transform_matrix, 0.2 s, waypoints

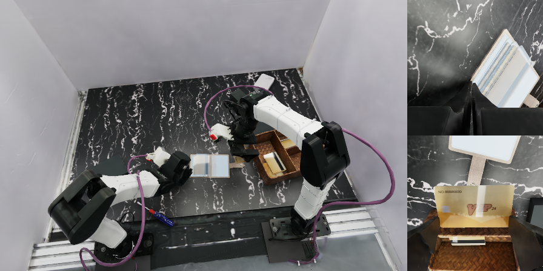R 270 -144 115, -15 27 -95, 99 10 -12, 85. L 252 67 18, 63 -18 -76, 49 -67 57, 0. Camera -143 26 891, 54 -4 -84, -10 -99 -2
right matrix: -0.062 0.987 -0.148 0.270 0.957 0.101 0.273 -0.144 0.285 -0.124 -0.951 0.115; gripper: 0.085
left matrix: 0.608 0.487 0.627 0.252 0.723 -0.666 -0.184 0.067 0.328 0.565 -0.757 0.018; gripper: 0.000

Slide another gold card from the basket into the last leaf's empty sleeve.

right matrix: -0.004 0.998 -0.062 0.283 0.963 0.020 0.270 -0.108 0.271 -0.059 -0.961 0.105; gripper: 0.081
left matrix: 0.612 0.500 0.613 0.250 0.717 -0.678 -0.163 0.072 0.334 0.539 -0.773 0.010
